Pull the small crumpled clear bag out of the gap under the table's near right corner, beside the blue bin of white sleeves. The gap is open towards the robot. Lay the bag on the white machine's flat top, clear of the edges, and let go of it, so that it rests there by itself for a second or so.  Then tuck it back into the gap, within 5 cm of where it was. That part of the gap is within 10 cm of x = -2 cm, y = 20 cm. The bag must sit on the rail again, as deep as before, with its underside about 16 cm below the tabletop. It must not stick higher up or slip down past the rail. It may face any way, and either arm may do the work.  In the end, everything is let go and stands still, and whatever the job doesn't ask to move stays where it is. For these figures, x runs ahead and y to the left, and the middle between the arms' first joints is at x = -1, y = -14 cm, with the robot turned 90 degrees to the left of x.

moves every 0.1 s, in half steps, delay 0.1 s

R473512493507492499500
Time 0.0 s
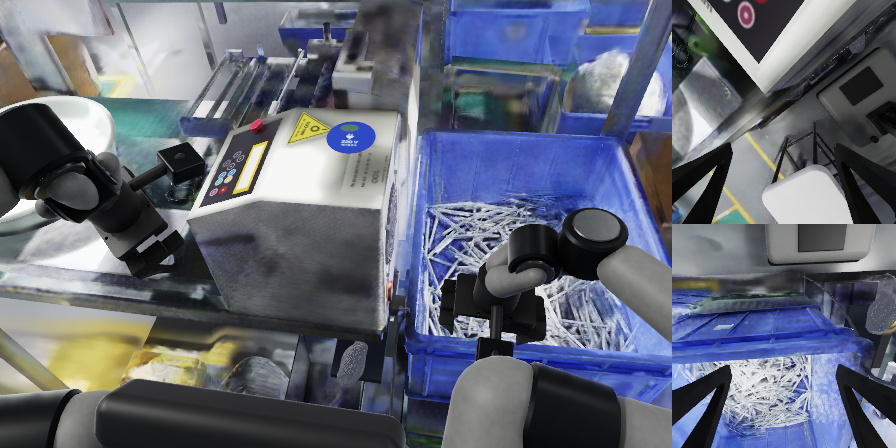C548 R538672342498600499403498522090e587610273 L430625355507596528562518423089e384576279

R444524488512484498500
R413538480518478499500
R402546482524478499500e479464520
R396536491534478496500e472452527
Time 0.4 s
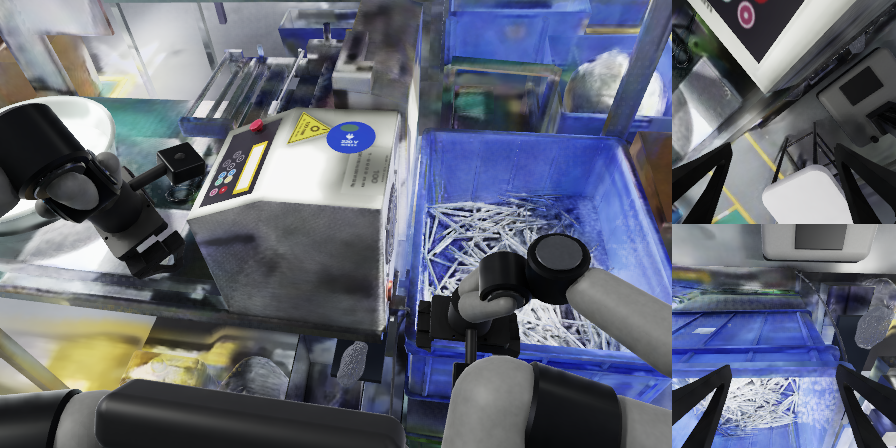C548 R527681338499600504401498515090e586612275 L430625355507596528562518423089e384576279

R395528510543478494500e472472538
R386540504545482494500
R387542507544486498500
R397540510541492499500
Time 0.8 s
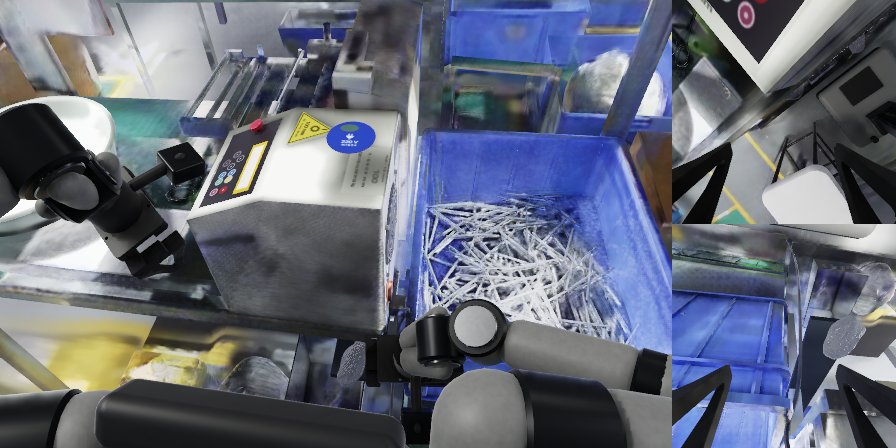C548 R509690338502595530400501504090e581611281 L430625355507596528562518423089e384576279

R402546504538496502500
R417542497529498503500e467570556
R441534498521498502500e467544551
R468506509515496500500
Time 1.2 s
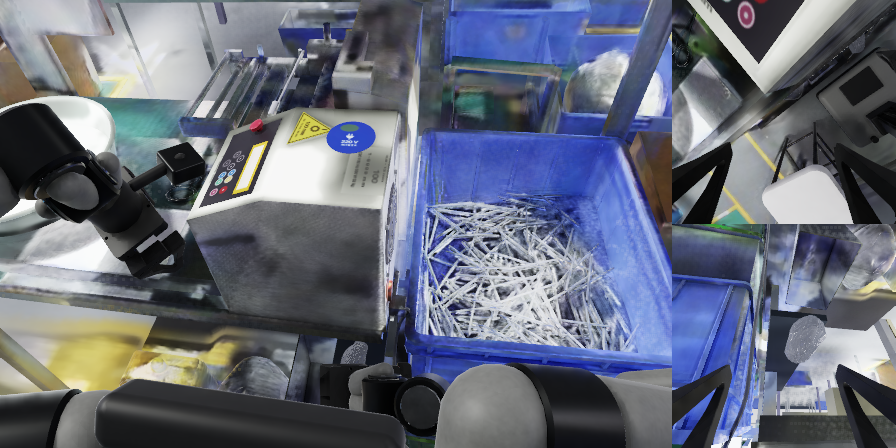C548 R493700339502586551400500503090e577627291 L430625355507596528562518423089e384576279

R484494507508498501500
R494496498
R497498497
R497498497
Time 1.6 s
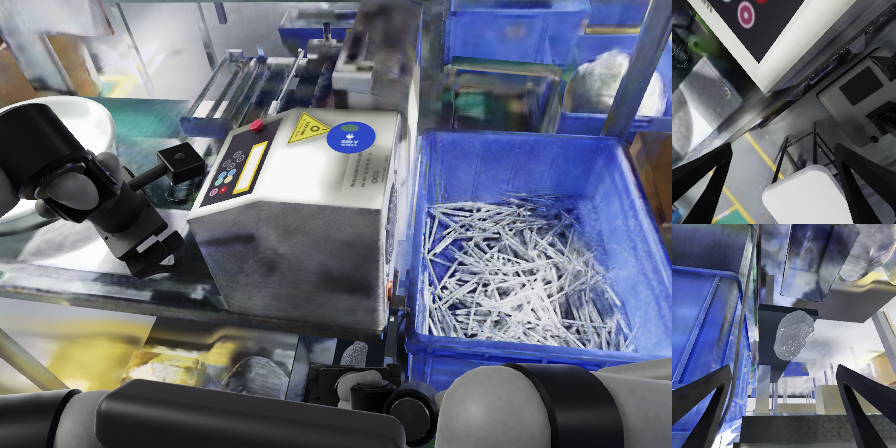C548 R490700340501583556400500502090e574629294 L430625355507596528562518423089e384576279

R497496497
R499498497
hold
hold
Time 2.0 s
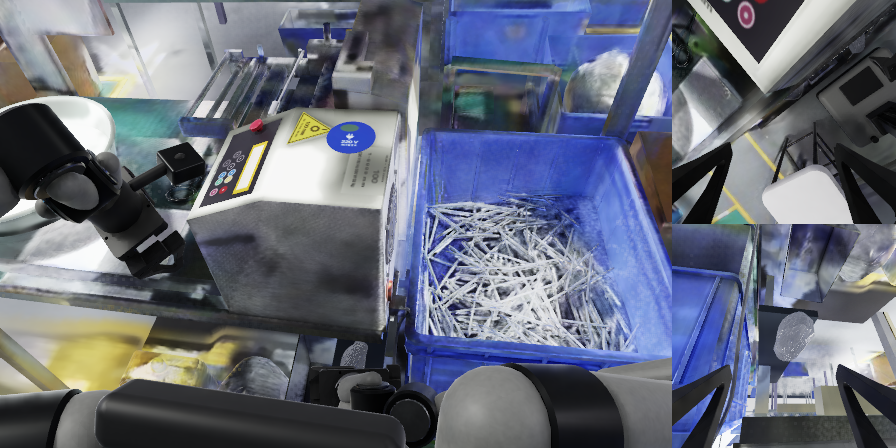C548 R489700340501583556400500502090e574630295 L430625355507596528562518423089e384576279

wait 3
R492514503509508499500
R485530505520516497500
R476548501525520497491
R473550502525522497491
R477548521527522498491e442572533
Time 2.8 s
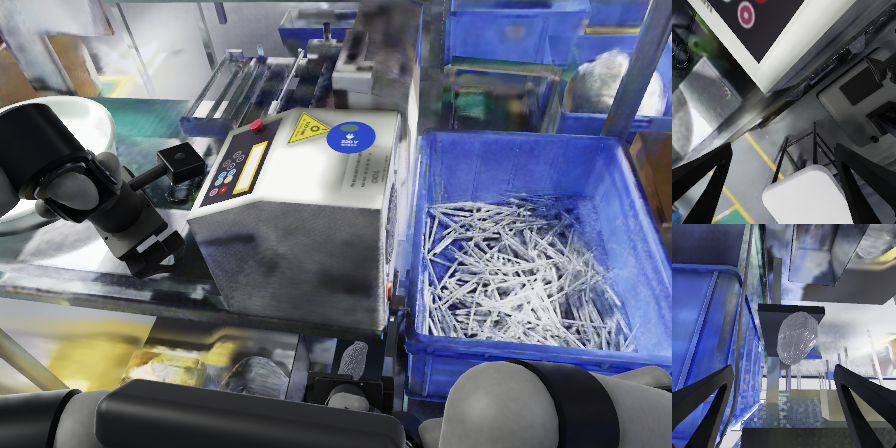C548 R488706342511573567401502514083e569640297 L430625355507596528562518423089e384576279

R479550530527518498500e440560532
R494538553522510498500
R503528564515506500500
R508518561509502499500
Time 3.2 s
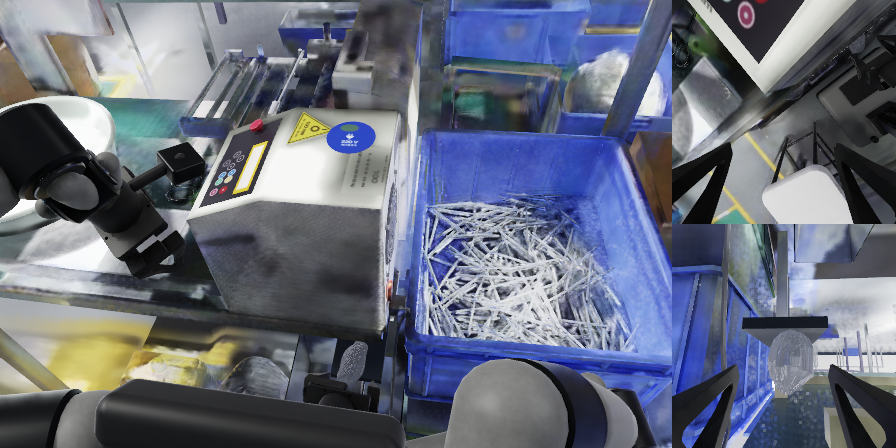C548 R486715348520561576403501525077e560651301 L430625355507596528562518423089e384576279

R513518553507502499500e485488526
R504508527e488486523
R501502513
hold
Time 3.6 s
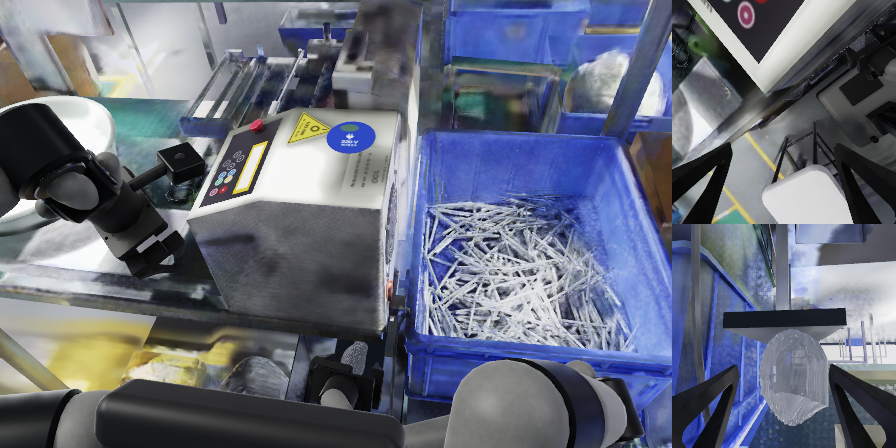C548 R489717357522557579404500527077e558650304 L430625355507596528562518423089e384576279

hold
hold
hold
R498502499498500499460
R497500501500500500460
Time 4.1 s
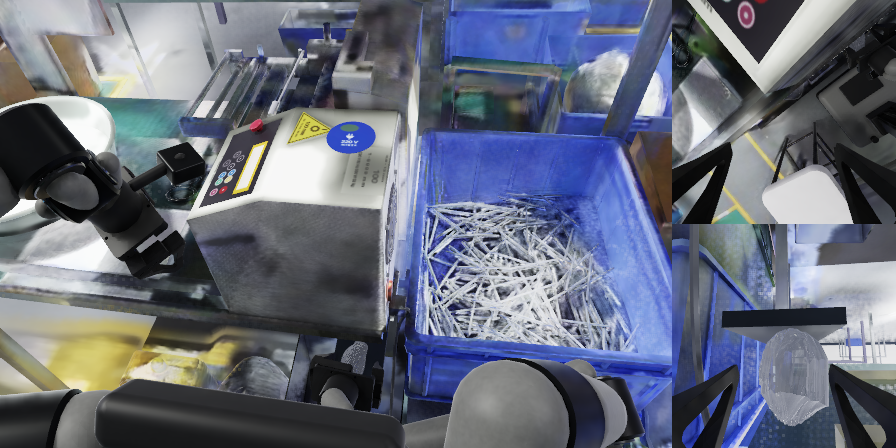C548 R488717357522557579404500527070e558650305 L430625355507596528562518423089e384576279

R499500502500500500460
R500500500500500500460
R502500501501500498471
R502500501501500498472
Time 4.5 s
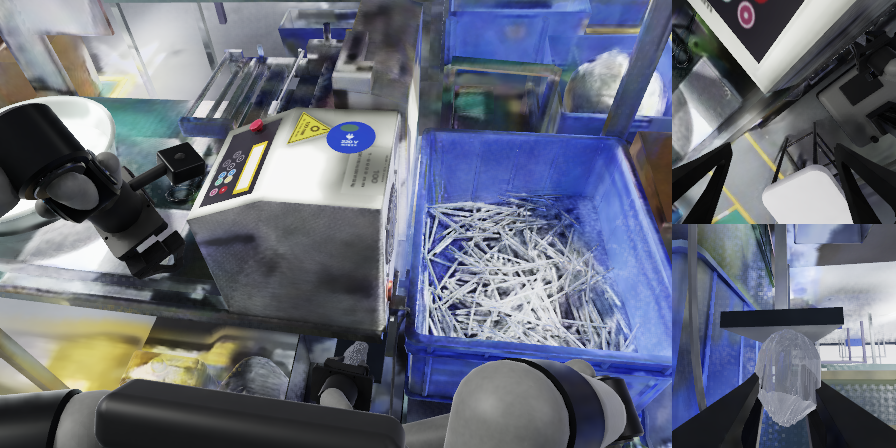C548 R488717357522557579404500526029e558650305 L430625355507596528562518423089e384576279

R500500500500500500472
R492486482498496499490
R489472463496492500490
R477466439488478502490
R478468431483468500490e524436510
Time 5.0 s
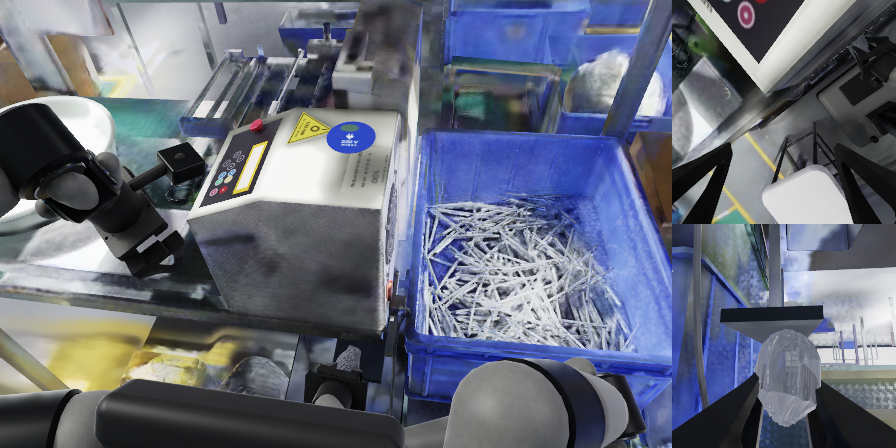C548 R484714352516560579402499521029e559647305 L430625355507596528562518423089e384576279

R482452437472464500490e530410512
R484428455468466498490
R490392487467472497490
R498380499461476495490
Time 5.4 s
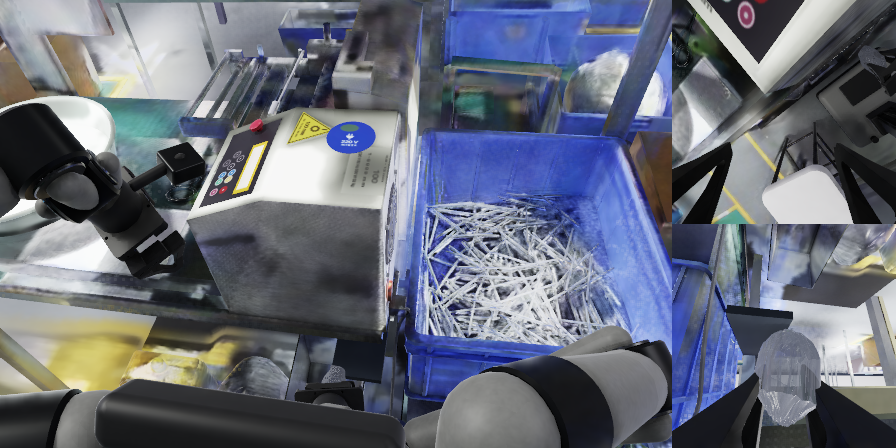C548 R479703339498576565400501496029e565630306 L430625355507596528562518423089e384576279

R500366511465482497490
R503370503467484496490
R502372501475488497490
R503372499482492497490e496396479
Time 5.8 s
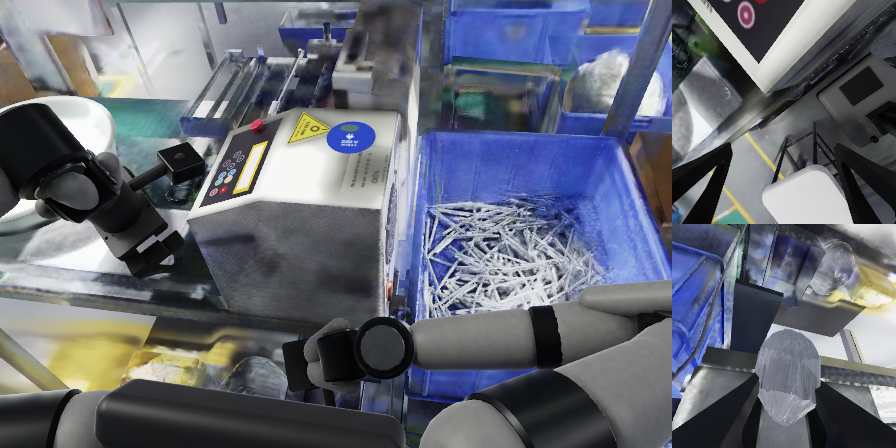C548 R478677339492590543402500483029e569608304 L430625355507596528562518423089e384576279

R503372499493498497490e493396469
R502368505503504497490
R503372503509508499490
R506374500511510500490
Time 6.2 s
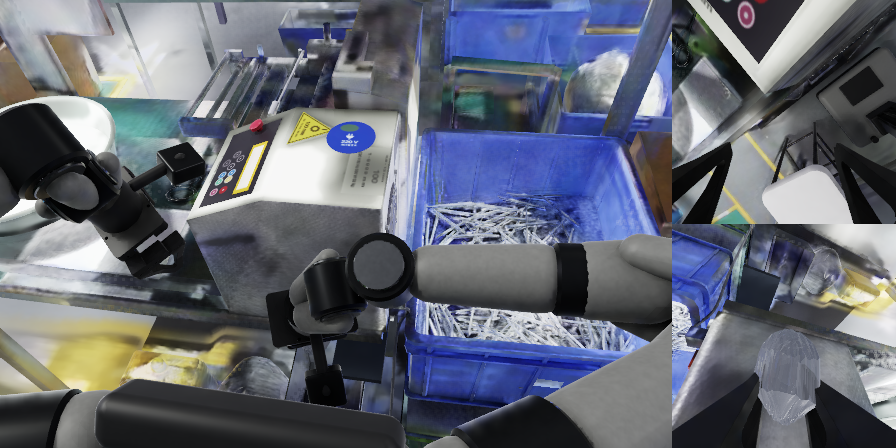C548 R477651339492592538402499482029e568589298 L430625355507596528562518423089e384576279

R507372503513510499490e483412429
R505368504516510498490
R506366507515512500490
R505370504513512501490
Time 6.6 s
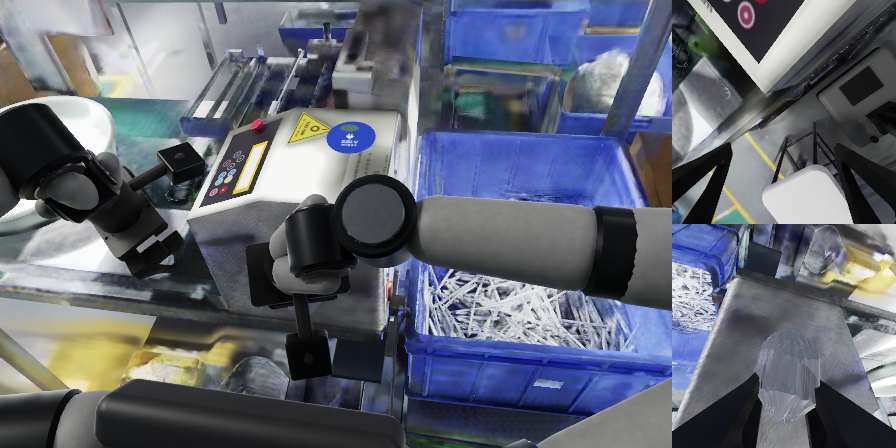C548 R477625339494589545401499488029e565574286 L430625355507596528562518423089e384576279

R509376516515514500490e473448439
R510378528517512500490e470452447
R519402559522510500490
R526428586523510501490
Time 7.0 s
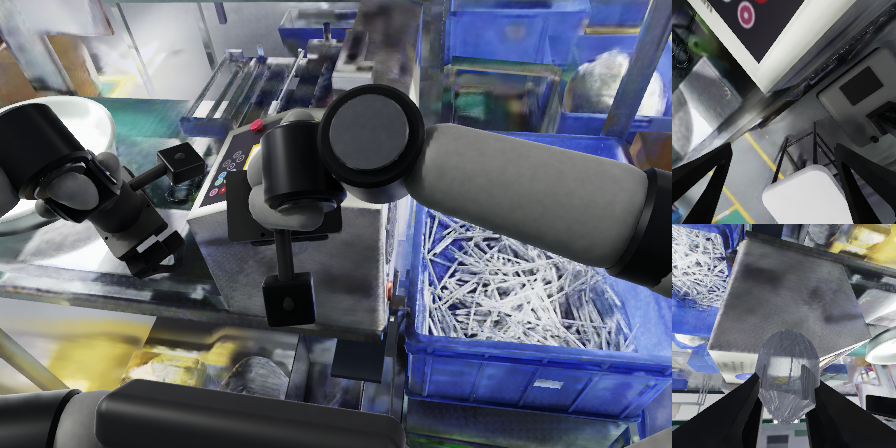C548 R479600343497584555400499496029e561566278 L430625355507596528562518423089e384576279

R532468603520508499490
R528490602518504499490
R520502584513502501490
R516506562510502502490
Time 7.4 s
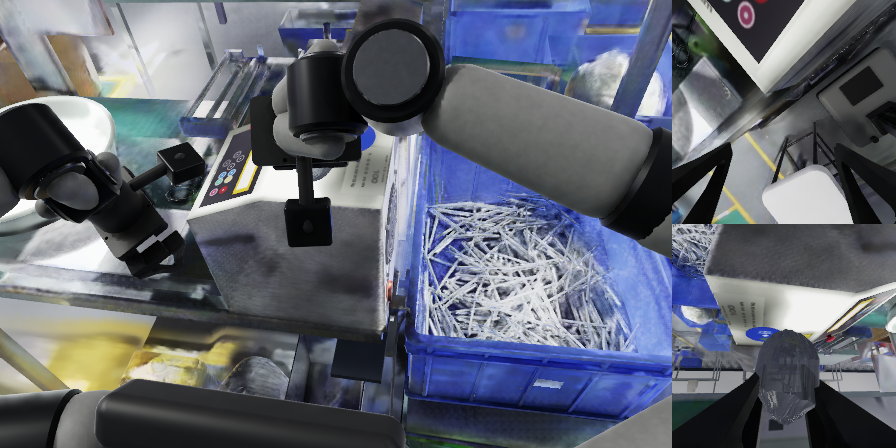C548 R485593363500575566400499502029e560567283 L430625355507596528562518423089e384576279

R509506532
R504504512
hold
hold
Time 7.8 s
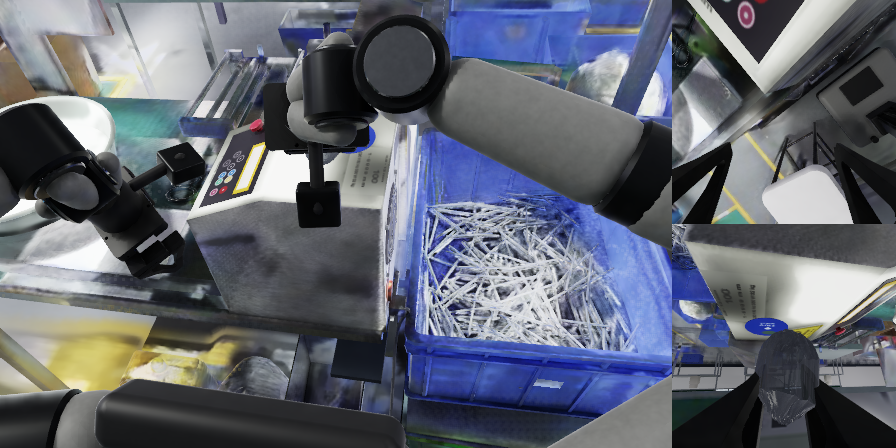C548 R487594368500573568400498502029e561569286 L430625355507596528562518423089e384576279

hold
hold
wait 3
R500506506507500499490
R499512513516500498490
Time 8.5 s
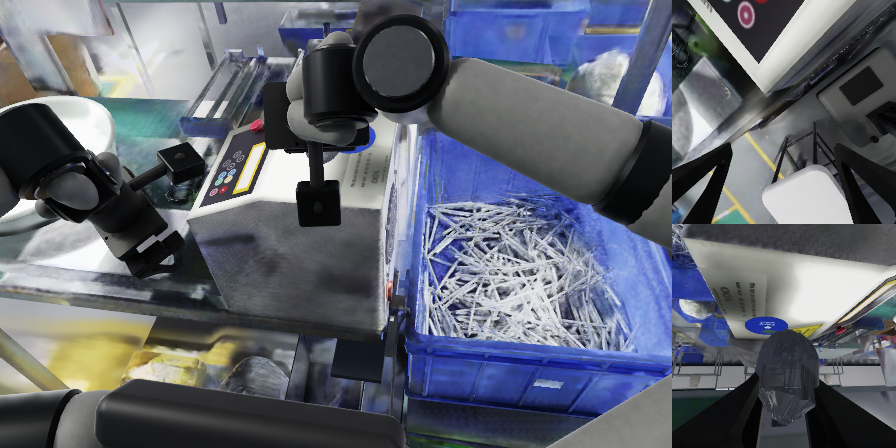C548 R487593369501572569400499502028e561569286 L430625355507596528562518423089e384576279

R497520514520500499490
R500520517519500501490
R505524519519502501490
R504530517517502500490
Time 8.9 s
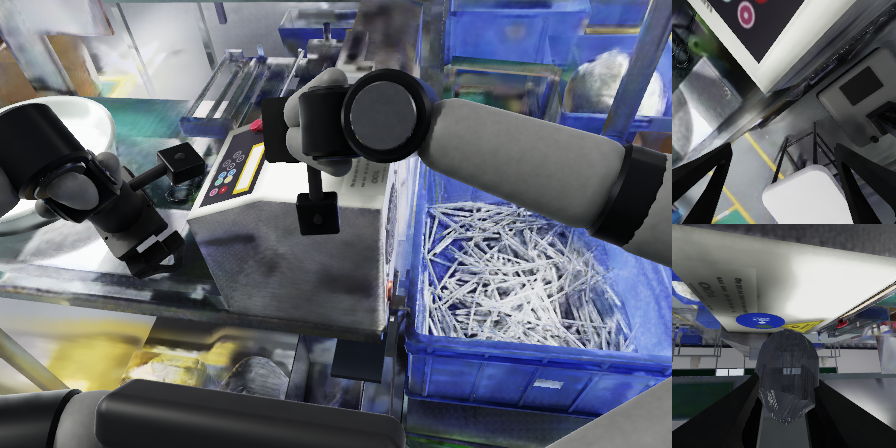C548 R486597373501562579400500501028e562571287 L430625355507596528562518423089e384576279

R503530510508500501490
R503524508
R504510506e498496495
R502506501e497494492
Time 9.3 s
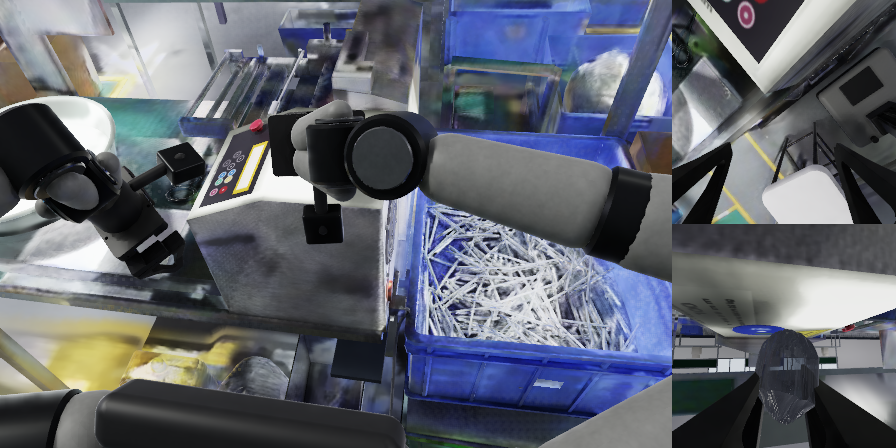C548 R486602375501558582400499501028e564573287 L430625355507596528562518423089e384576279

hold
R502496501
R502496501
R502496501
hold
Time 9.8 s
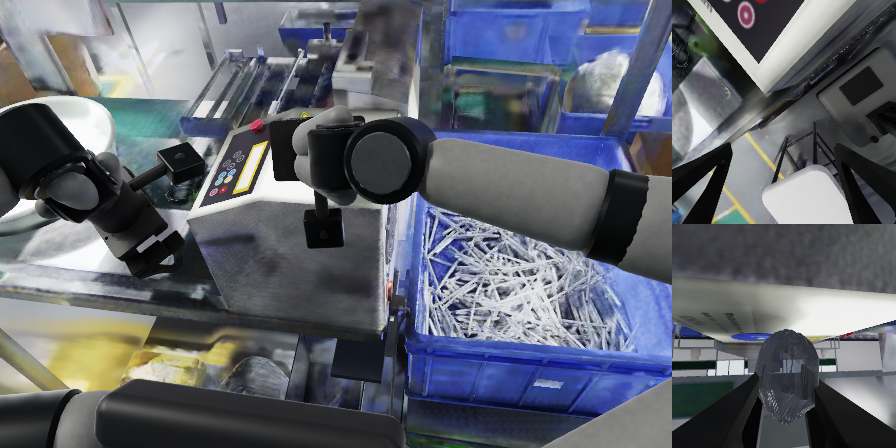C548 R486603375500558581400499501028e563572287 L430625355507596528562518423089e384576279

hold
R500498500500500500540
R500498500500500500540
R500498500500500500540
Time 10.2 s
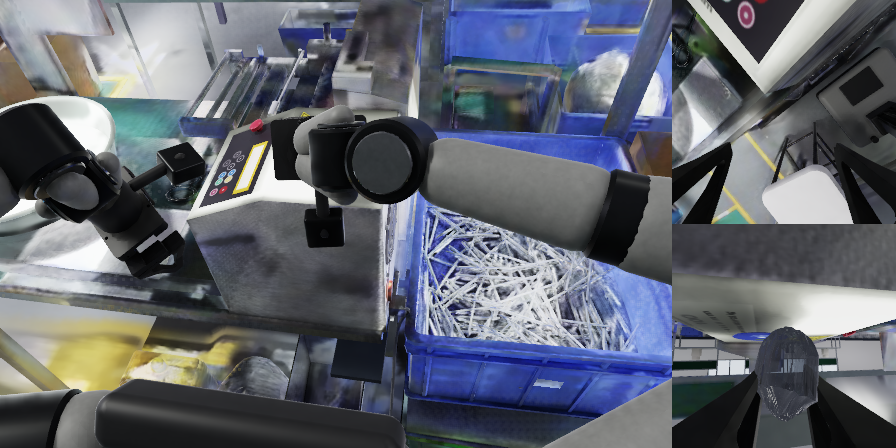C548 R486603375501558581400499501043e563572287 L430625355507596528562518423089e384576279

R500500500500500500536
R500498500501500498521
R500500500500500500511
hold
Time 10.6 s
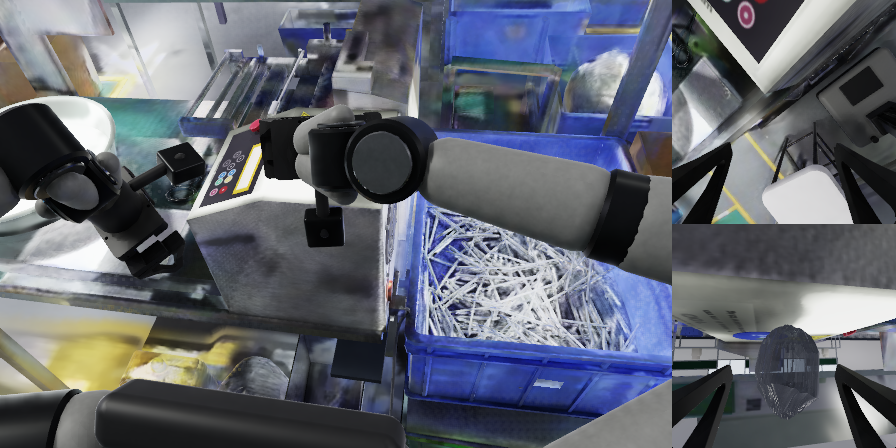C548 R486603375501558582400499501088e563572287 L430625355507596528562518423089e384576279

hold
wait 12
R500500500500500500460
R500500500500500500460
R500500500500500500460
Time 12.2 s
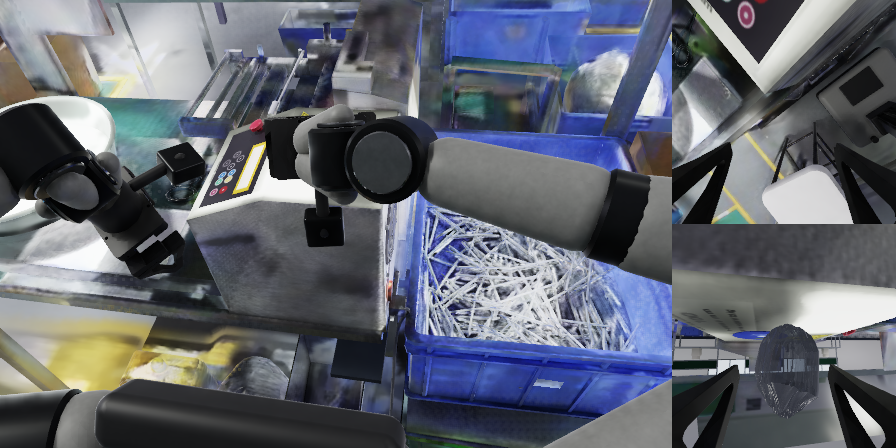C548 R486603375501558582400499501066e563572287 L430625355507596528562518423089e384576279

R500500500500500500460
R500500500500500500461
R500498500500500500473
R500500500500500500473
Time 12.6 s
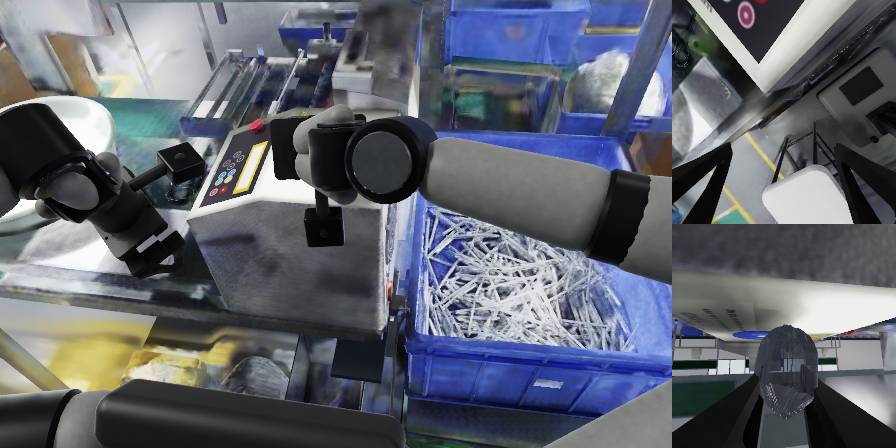C548 R486603375501558582400499501028e563572286 L430625355507596528562518423089e384576279

R500500500502500501473
R498480484498500499490
R495458470494500500490
R484458433486498499490
R481472406477500499490
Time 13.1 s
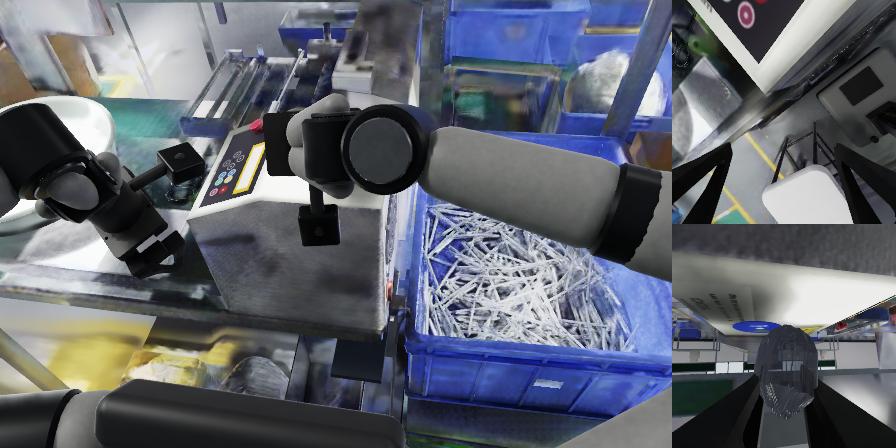C548 R485598371500561580400499501028e563570284 L430625355507596528562518423089e384576279

R476492387471496497490
R475498384471494497490
R480538399471494497490
R483570413471492497490e494492465
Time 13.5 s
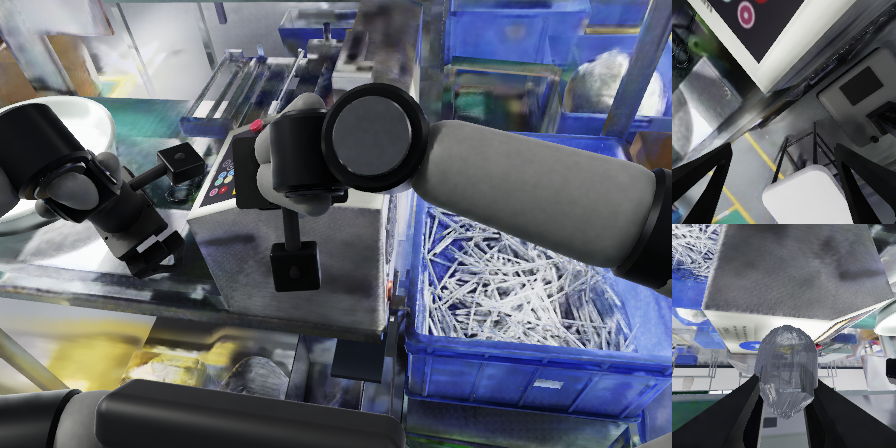C548 R480597349498575566400499498028e561566276 L430625355507596528562518423089e384576279

R492610445473490498490e498502488
R498620478481490499490
R500626494486490499490
R499630497484490498490
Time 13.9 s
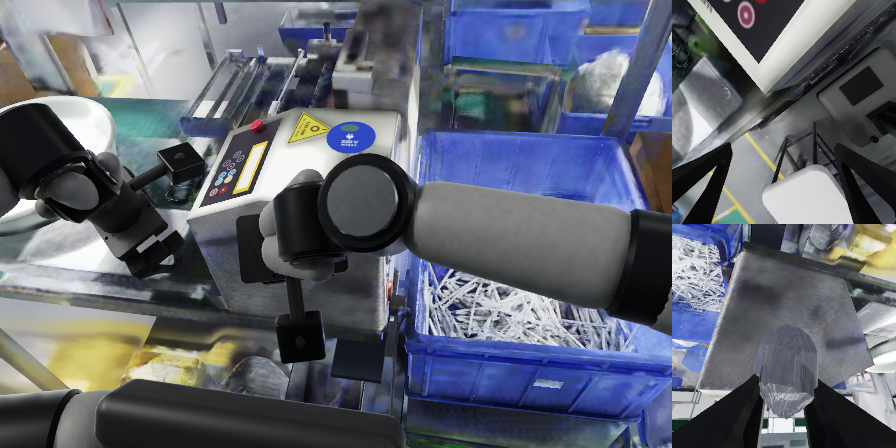C548 R479617340496585553400500492028e561566275 L430625355507596528562518423089e384576279

R495632496484488498490e496522552
R493632495483486500490e489522554
R495626496486488499490
R496622500487490499490
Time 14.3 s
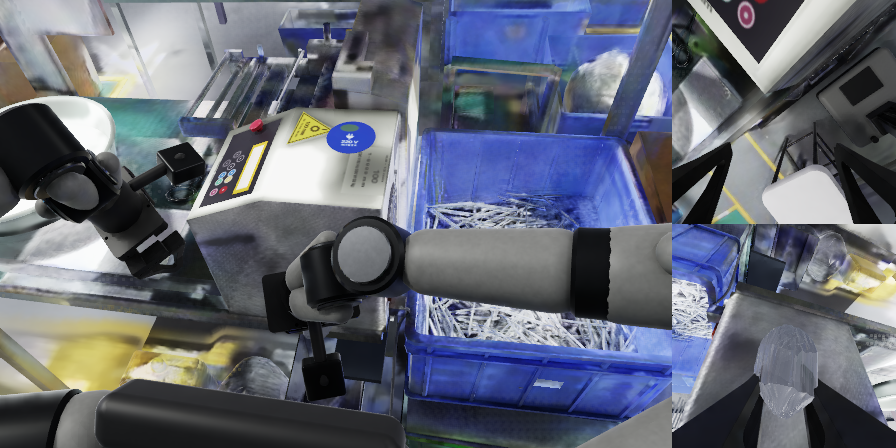C548 R479644340494590543401501484028e561572285 L430625355507596528562518423089e384576279

R498630495492492499490
R497628497
R499626493509500504490e485546559
R502622494517502505490e481552559
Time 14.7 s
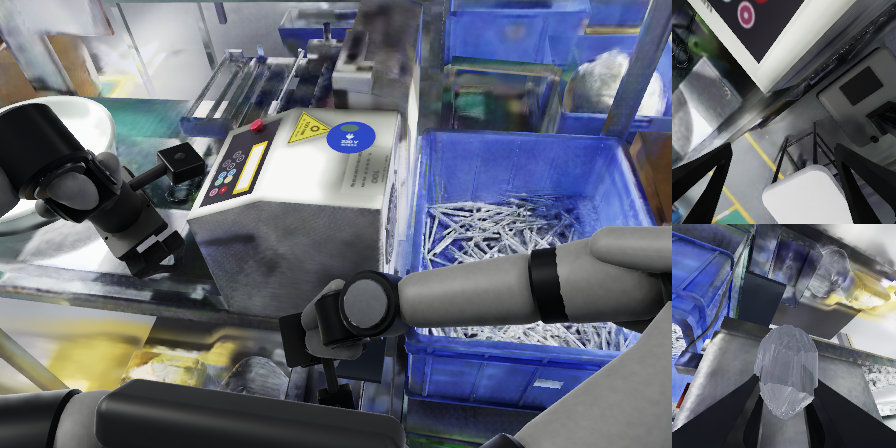C548 R480670340493591541402501482028e560582299 L430625355507596528562518423089e384576279

R503618493526504504490
R501616496534508507490
R504618491536510506490
R502616494538512507490e476666559
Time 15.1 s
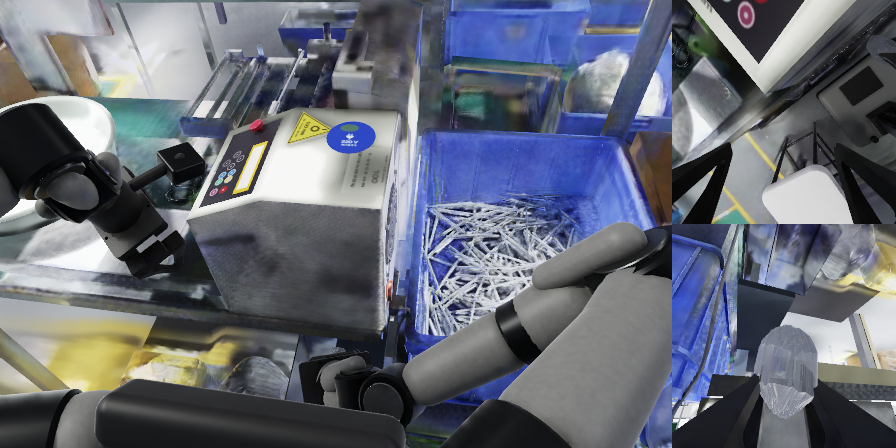C548 R483694341494579561401502489028e556597311 L430625355507596528562518423089e384576279

R500594517534508507490e496654526
R505578530527506509490
R516542558520504504490
R515522564514502501490e522538483
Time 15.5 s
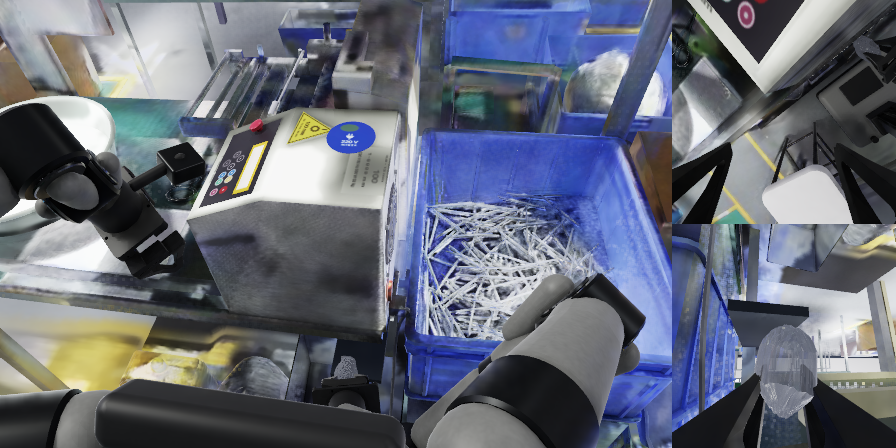C548 R486711347496563578400500495028e553622317 L430625355507596528562518423089e384576279

R501508561510498502490e528534479
R510520549506500500490
R514532525
R500522522
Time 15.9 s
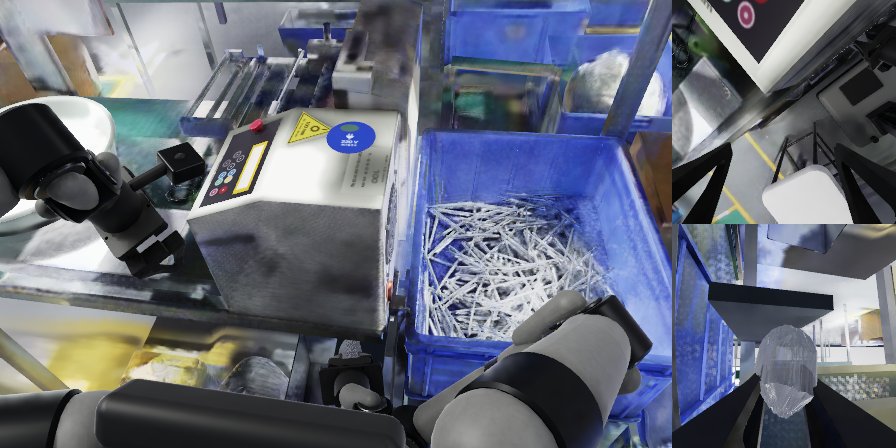C548 R487714359496557582400500495028e556628315 L430625355507596528562518423089e384576279

R496512509e509522488
R498508499e512516487
R498502495
R500502494
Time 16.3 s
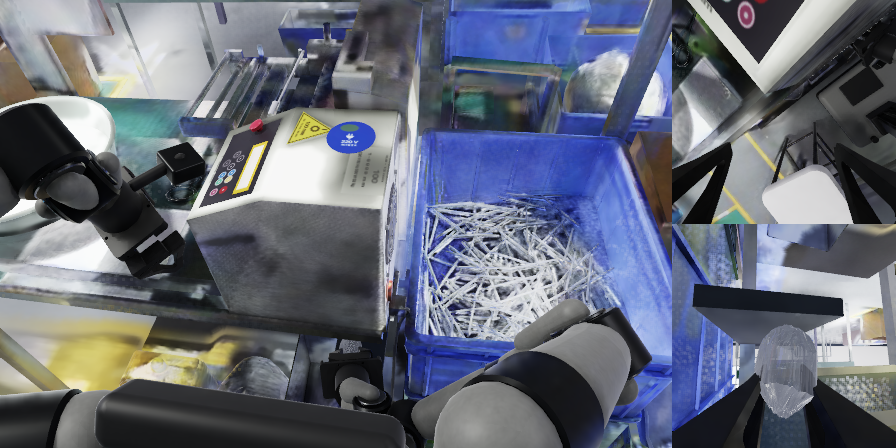C548 R487716362496557582400500495028e556631314 L430625355507596528562518423089e384576279

R498502495
R498502495
R498500495
R500502496
hold
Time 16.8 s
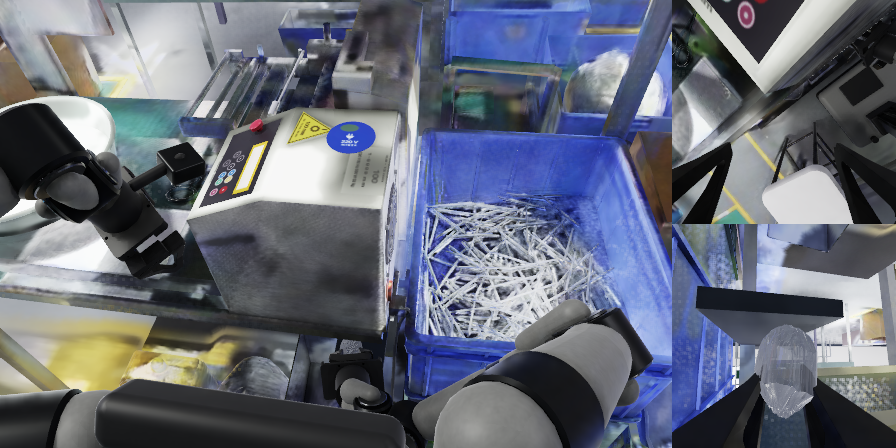C548 R486716361496557582400500495028e557631314 L430625355507596528562518423089e384576279

hold
hold
R500500500500500500540
R500500500500500500540
R500500500500500500534
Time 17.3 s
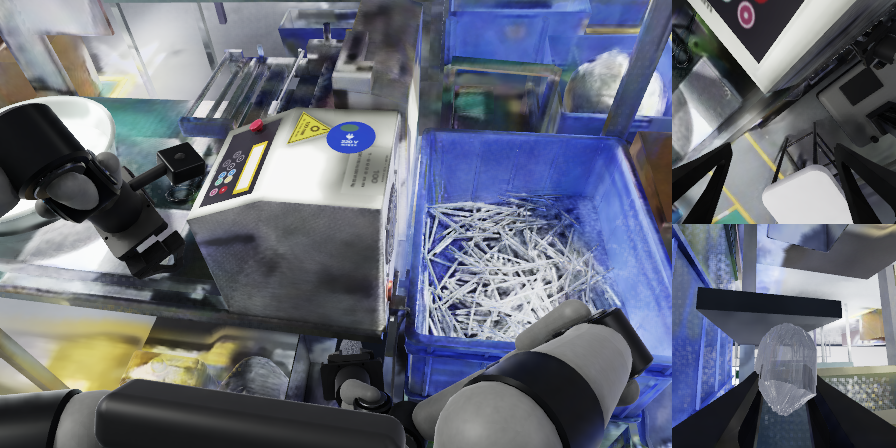C548 R486716361496557582400500495042e557631314 L430625355507596528562518423089e384576279

R500500500500500500514
hold
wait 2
R503494477496500499500
R504486452494500500500
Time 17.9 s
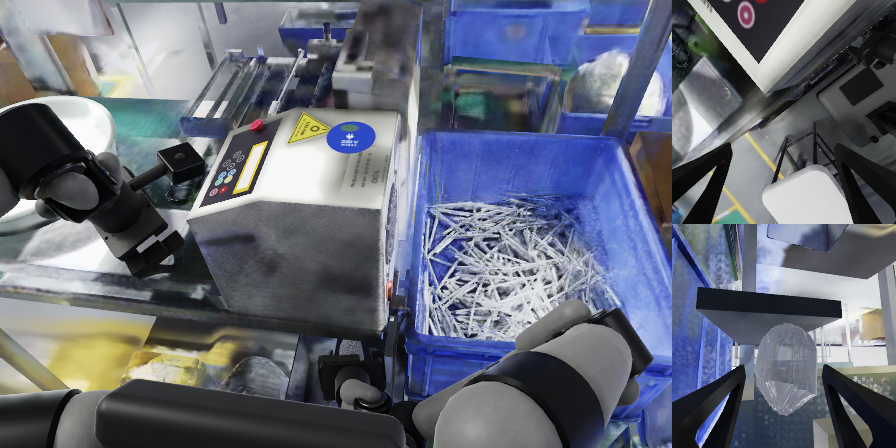C548 R486716360495557582400500495066e557630314 L430625355507596528562518423089e384576279

R505476429489500500500
R507468428489502500500e538488465
R507464440487502499500e541488463
R512472453482504497500
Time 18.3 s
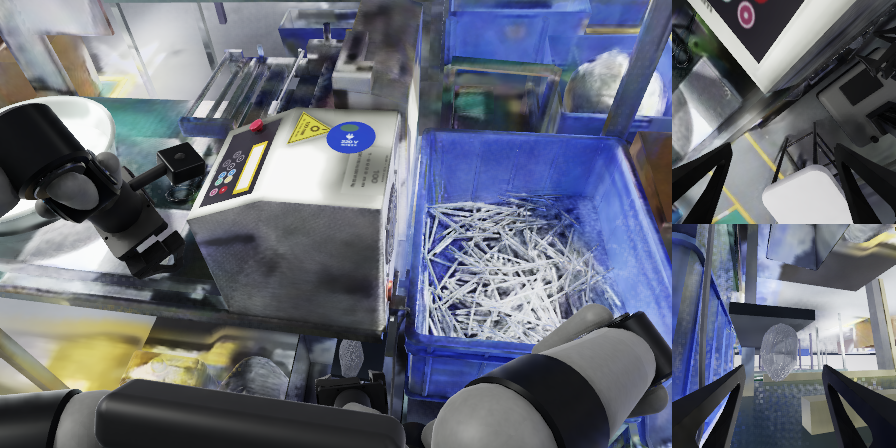C548 R486711346494564577400499492066e561628310 L430625355507596528562518423089e384576279

R509482482490504498500
R508490501e507496492
R509500506
R505500504
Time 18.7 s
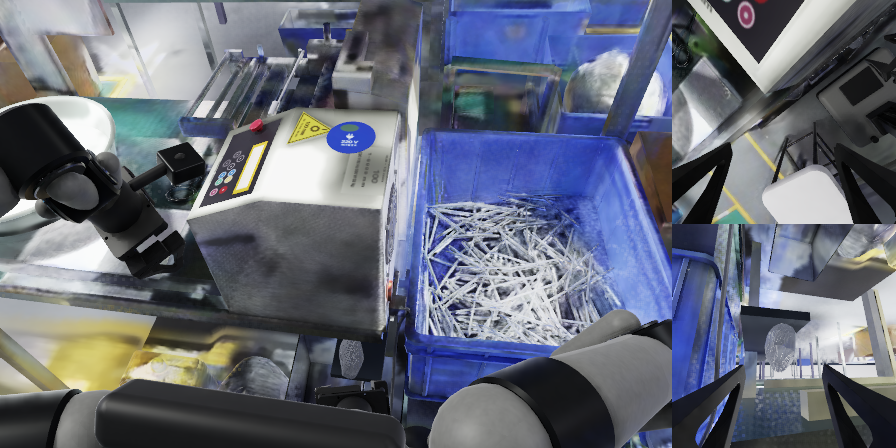C548 R487709341495568573400499493066e565625307 L430625355507596528562518423089e384576279

R500496506
R500496506
R500498504
hold
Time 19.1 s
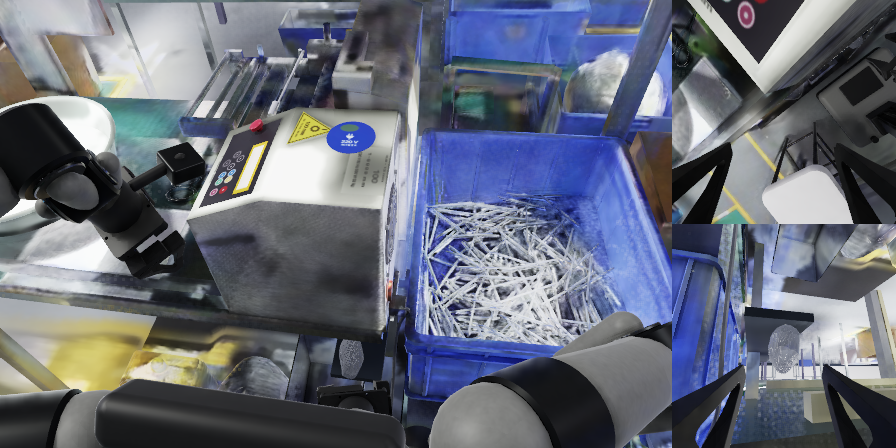C548 R488709341496568573400500494066e565626306 L430625355507596528562518423089e384576279

hold
hold
hold
hold
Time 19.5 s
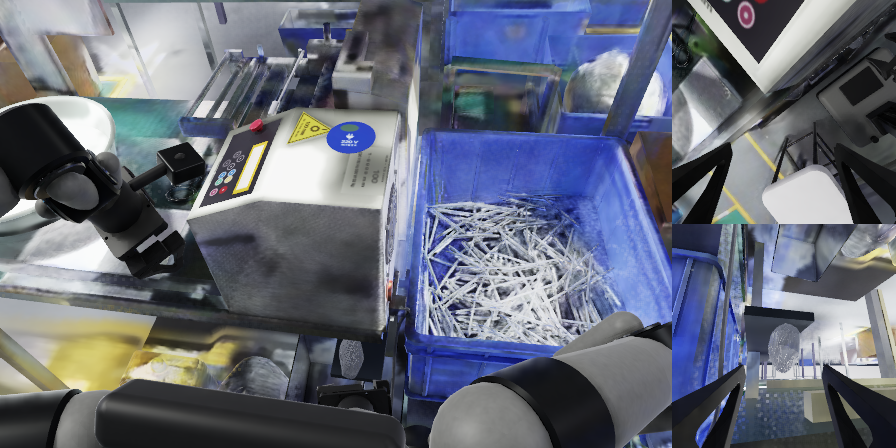C548 R488709341496568573400500494066e565626306 L430625355507596528562518423089e384576279

hold
hold
hold
hold
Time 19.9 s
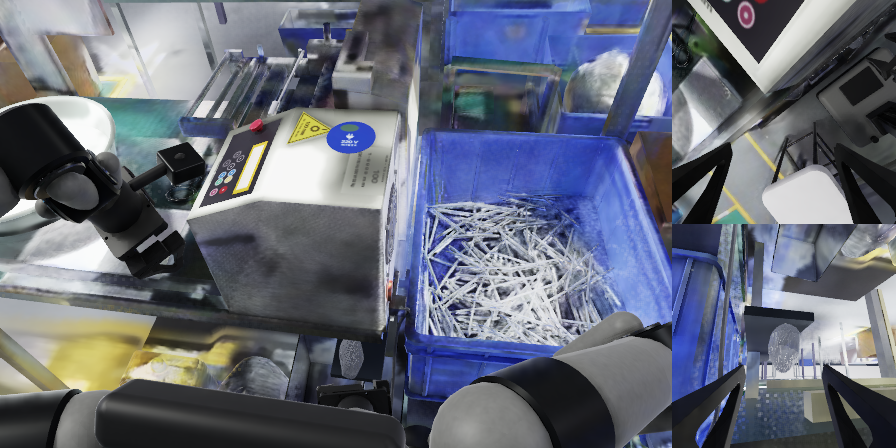C548 R488709341496568573400500494066e565626306 L430625355507596528562518423089e384576279

hold
hold
hold
hold
